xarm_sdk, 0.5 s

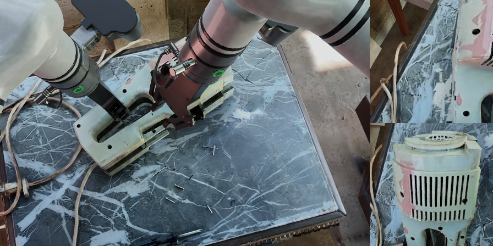R 401 -27 125, 5 33 -94, -91 -37 -18, 24. L 463 39 61, 12 -21 -97, -89 -45 -1, 33. Camera 119 21 790, 36 -10 -93, -26 -96 0
right.set_servo_cartesian([401.2, -27.0, 124.9, -169.3, 16.6, -65.0])
right.set_gripper_position(335)
left.set_servo_cartesian([462.9, 38.7, 60.8, -179.4, -14.0, -63.5])
left.set_gripper_position(457)

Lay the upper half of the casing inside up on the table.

right.set_servo_cartesian([373.1, -54.2, 162.3, -151.8, 23.7, -49.3])
right.set_gripper_position(626)
left.set_servo_cartesian([446.9, 38.0, 117.9, -183.6, -18.3, -55.7])
left.set_gripper_position(210)
